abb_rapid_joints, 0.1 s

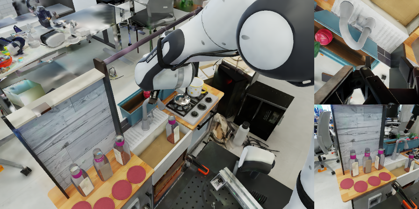R joints -13 20 -3 -124 18 161 -67, 614 -173 303, 31 0 -95, -55 82 -17, 50. Camera 153 295 919, 48 -52 -71, -74 -68 0
MoveAbsJ [-12.6,20.0,-3.0,-124.0,18.5,161.0,-66.9], vmax, fine, tool0;
g_MoveTo 50.0;

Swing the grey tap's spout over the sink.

MoveAbsJ [-18.7,25.7,1.2,-119.5,22.6,164.4,-75.8], vmax, fine, tool0;
g_MoveTo 49.9;
